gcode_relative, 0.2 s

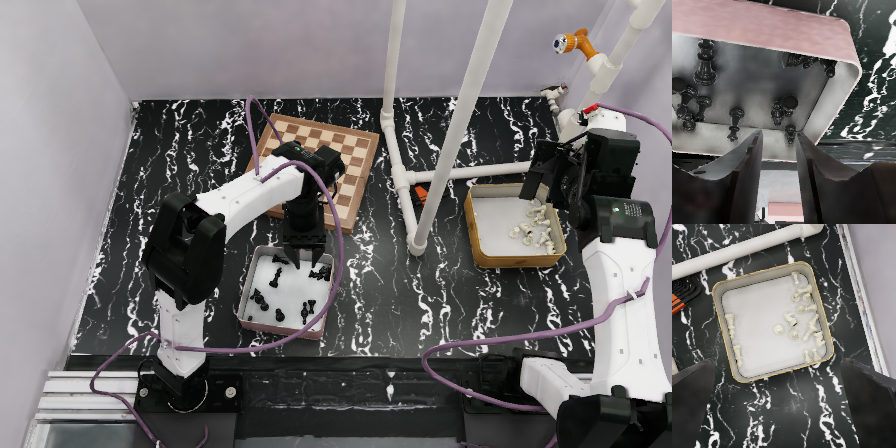R 294 -356 276, 78 -20 -59, -23 -97 3, 92. L 241 92 94, -8 1 -100, 2 -100 -1, 24. Camera -188 22 969, 51 1 -86, 1 -100 -1

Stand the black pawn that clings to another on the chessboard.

T2 G91 G1 X-9.8 Y2.0 Z-17.1 A-0.1 B-0.2 C0.0 S24.3
